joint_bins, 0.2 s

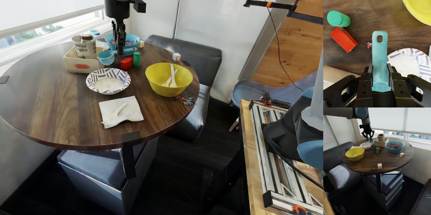R joints -190 -64 78 -105 -89 130, 683 16 118, 2 0 -100, -64 77 -1, 20. Camera 379 510 357, 17 -73 -67, -94 -32 11

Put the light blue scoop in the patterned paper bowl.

132 126 133 125 128 132 0
